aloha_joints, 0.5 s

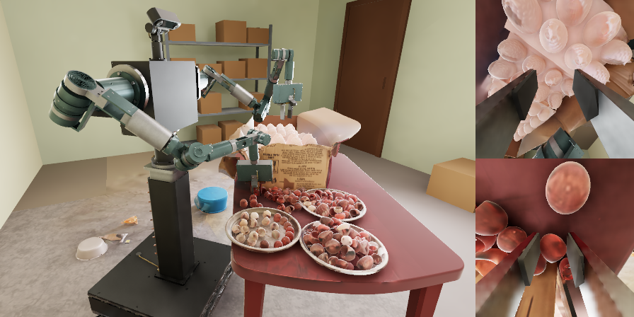R joints -44 111 29 -53 34 84 139, 381 117 23, 4 17 -99, -98 -18 -7, 29. L joints -141 -72 121 -111 -58 138 -23, 450 374 327, 0 0 -100, -58 -82 0, 40. Camera 672 -925 578, -32 88 -34, 94 34 0
[-2.469, -1.252, 2.104, -1.935, -1.020, 2.415, -0.395, 0.50, -0.761, 1.937, 0.514, -0.920, 0.586, 1.474, 2.431, 0.36]

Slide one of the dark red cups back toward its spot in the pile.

[-2.469, -1.252, 2.104, -1.935, -1.020, 2.415, -0.395, 0.50, -0.730, 1.906, 0.529, -1.021, 0.617, 1.563, 2.460, 0.55]
